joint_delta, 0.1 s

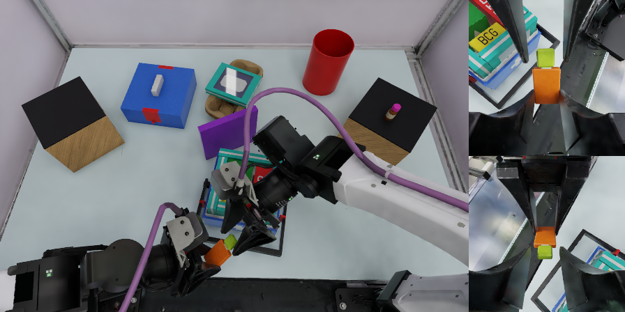R joints 45 88 60 -38 -68 -47, 104 13 173, -55 76 -35, 83 48 -26, 45. L joints -75 39 23 -12 -6 -19, 73 52 141, 33 -83 -46, -85 -47 24, 35. Camera 0 -2 707, 45 2 -89, 2 -100 -1

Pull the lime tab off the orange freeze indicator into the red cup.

R499497495504500499499 L500500500500500500465
